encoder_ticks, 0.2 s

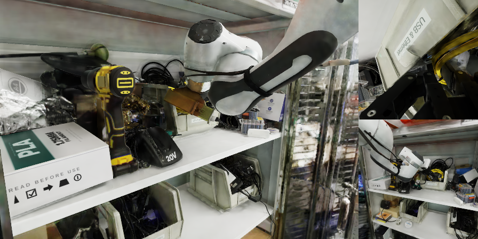R joints 17 26 -13 -88 -54 150 103, 835 31 417, 71 -39 -59, 67 65 37, 18. Camera 165 446 536, 87 -45 -20, -46 -89 2
2237,2346,1904,1047,1429,3757,3217,18

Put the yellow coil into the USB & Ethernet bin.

2231,2350,1909,1052,1436,3763,3200,0
